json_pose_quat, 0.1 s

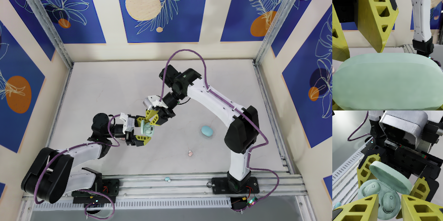R 203 55 253, -46 72 -53, 84 54 0, 23. L 182 63 203, -1 -100 -1, -100 1 0, 58. Camera -179 -9 961, 52 0 -86, -2 -100 -1
{"right": {"position": [0.203, 0.055, 0.253], "rotation": [0.426, -0.418, -0.767, -0.235], "gripper": 0.023}, "left": {"position": [0.182, 0.063, 0.203], "rotation": [0.500, 0.502, -0.505, 0.493], "gripper": 0.058}}

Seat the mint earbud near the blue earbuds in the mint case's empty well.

{"right": {"position": [0.202, 0.054, 0.249], "rotation": [0.427, -0.421, -0.766, -0.229], "gripper": 0.024}, "left": {"position": [0.182, 0.063, 0.202], "gripper": 0.018}}
